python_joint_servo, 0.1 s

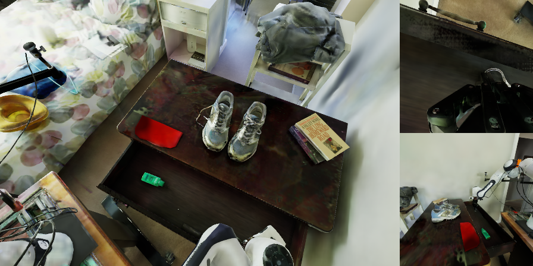R joints -79 60 35 -96 -51 140 -50, 440 -471 -111, 0 -1 -100, -55 84 -1, 3. Camera 378 -298 709, 35 30 -89, 66 -75 1
arm.servo_j([-1.383, 1.050, 0.604, -1.679, -0.889, 2.439, -0.874])
arm.gripper.move(0.003)

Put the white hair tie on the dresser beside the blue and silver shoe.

arm.servo_j([-1.420, 0.991, 0.643, -1.724, -0.863, 2.406, -0.888])
arm.gripper.move(0.000)
